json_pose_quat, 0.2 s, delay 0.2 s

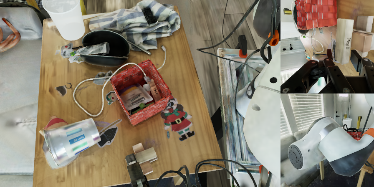R 436 299 59, 35 -83 -44, -21 39 -90, 38. Camera 414 391 625, 3 -45 -89, -100 -6 0
{"arm": {"position": [0.436, 0.299, 0.059], "rotation": [0.096, -0.186, 0.829, -0.519], "gripper": 0.038}}

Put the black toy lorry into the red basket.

{"arm": {"position": [0.425, 0.326, 0.090], "rotation": [0.093, -0.157, 0.843, -0.505]}}
